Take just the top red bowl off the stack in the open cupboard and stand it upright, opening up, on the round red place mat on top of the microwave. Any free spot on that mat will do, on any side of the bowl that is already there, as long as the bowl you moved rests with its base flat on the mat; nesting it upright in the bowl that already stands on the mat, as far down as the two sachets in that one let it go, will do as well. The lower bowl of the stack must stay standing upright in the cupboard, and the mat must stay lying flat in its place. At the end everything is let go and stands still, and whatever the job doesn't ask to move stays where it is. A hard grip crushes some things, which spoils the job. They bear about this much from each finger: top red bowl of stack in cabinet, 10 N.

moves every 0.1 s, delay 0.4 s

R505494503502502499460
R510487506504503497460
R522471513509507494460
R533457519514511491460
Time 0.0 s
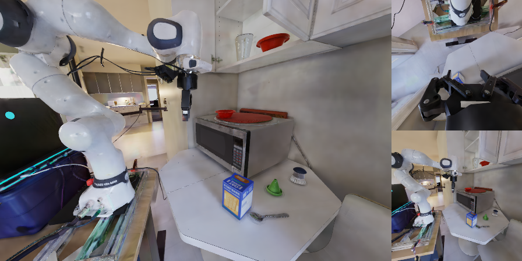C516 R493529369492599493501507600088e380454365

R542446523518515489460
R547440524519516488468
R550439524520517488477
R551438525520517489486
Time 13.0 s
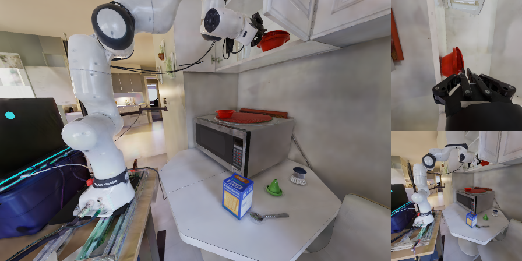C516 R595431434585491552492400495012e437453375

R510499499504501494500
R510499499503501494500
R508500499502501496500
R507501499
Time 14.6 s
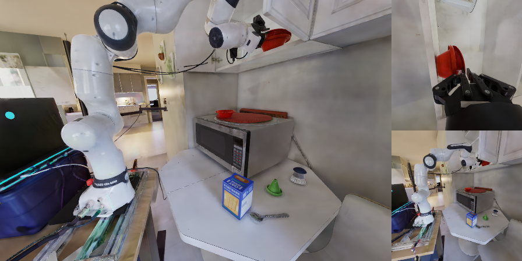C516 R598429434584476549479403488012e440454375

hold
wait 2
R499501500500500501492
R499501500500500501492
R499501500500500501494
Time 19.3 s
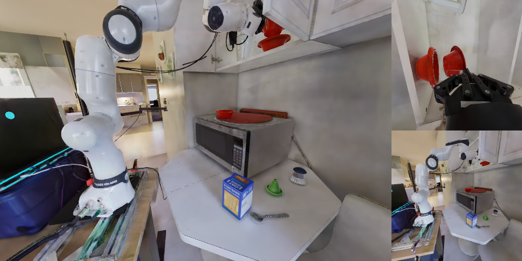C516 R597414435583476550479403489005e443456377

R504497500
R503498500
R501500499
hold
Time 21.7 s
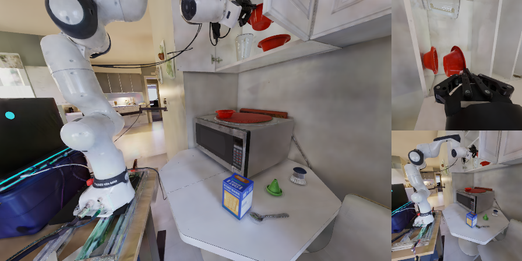C516 R572411420585477548480403489005e414449371

R462539482500497498514
R466539483500497498500
R471543485500496498500
R474546487500495498493
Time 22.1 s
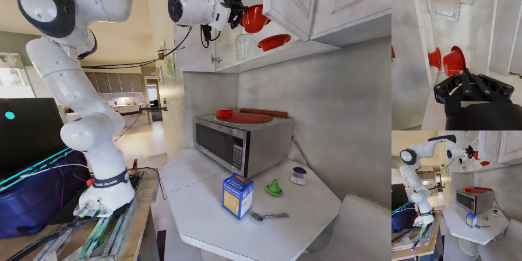C516 R562416415585477548481403488005e401449368

R477545489500495498486
R483548492500494498486
R487549494500493498500
R490550495500492498500
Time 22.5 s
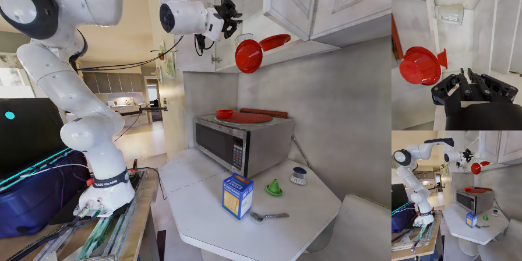C516 R556425412584478550482402488019e393450367

R495550499500492498500
R500549502499492499500
R503545505499492499496
R511542511499493499514
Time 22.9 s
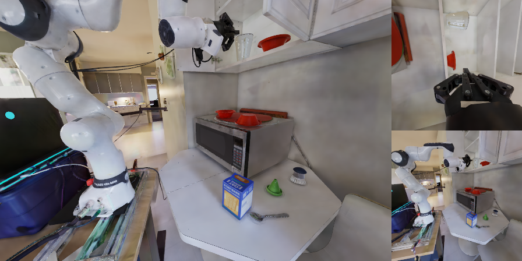C516 R553441411581480556484402487004e389451365

R517540515498493499500
R521537517498494499500
R525535519499495499492
R528533521499495499486
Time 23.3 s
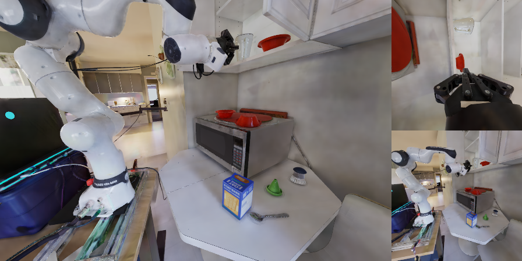C516 R554454413577481561486402487003e391451365

R531530524499496498489
R525519518500497498500
R526519518500497498500
R527519519500497498500
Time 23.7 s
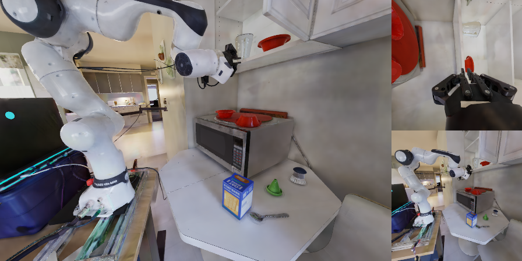C516 R558465417573483566489401488015e398449366

R529523522500497498500
R523517517501498498496
R525520518501498498514
R527520519501498498500
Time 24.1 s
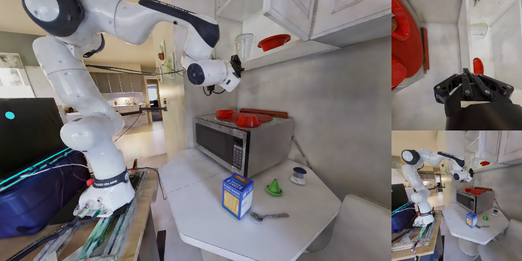C516 R566475424571486569491401490004e410448367

R530523522501497498500
R524517517501498498492
R525521517501498498486
R526523517500498498488
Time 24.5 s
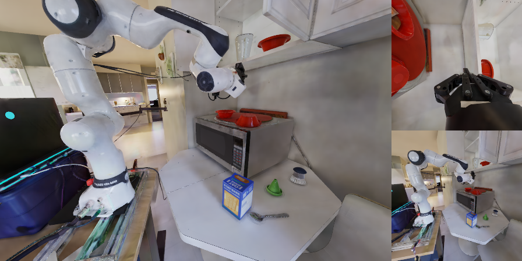C516 R572481429569488572492401490003e419449369

R525525518500498498500
R525531519500498499500
R523535518499498499500
R519531514
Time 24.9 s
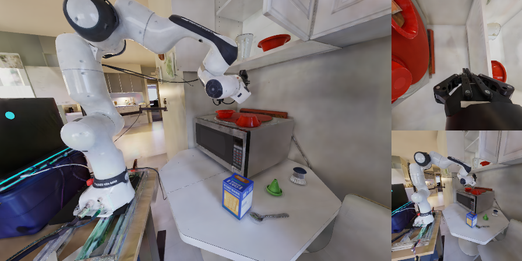C516 R579490436567489574494401491005e430451370

R516533512499499499496
R514535510499500499514
R510528507
R509527506500500499500
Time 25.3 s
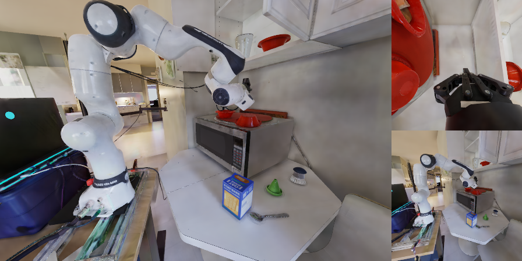C516 R585500441565492575496400493004e439454372

R507524504500501499492
R507521503500501499486
R505513501500501498489
R503511500
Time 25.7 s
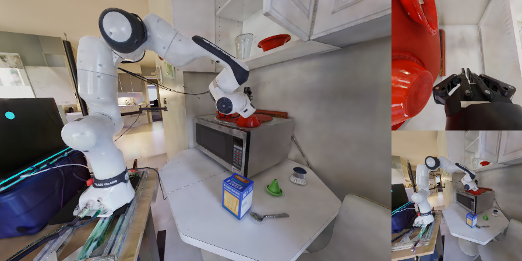C516 R588511444564496576498400496015e447457373

R502510498500501498500
R501514497
R501516497499501499500
R500519496
